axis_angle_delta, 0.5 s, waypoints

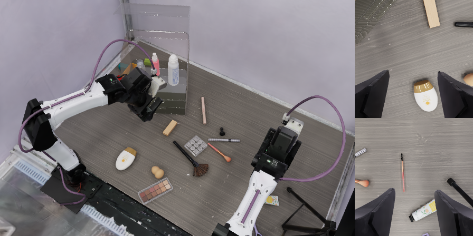R 372 -309 227, 77 -1 -64, -1 -100 1, 51. L 309 176 182, 52 -15 -84, -31 -95 -2, 62. Camera -231 -288 1215, 47 28 -84, 51 -86 0

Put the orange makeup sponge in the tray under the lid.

right position: 0.0 0.0 0.0; rotation: 0.05 -0.66 0.75 0.1; gripper: 5.2
left position: -5.7 -6.2 -4.7; rotation: 0.04 0.09 -0.99 40.0; gripper: 6.2
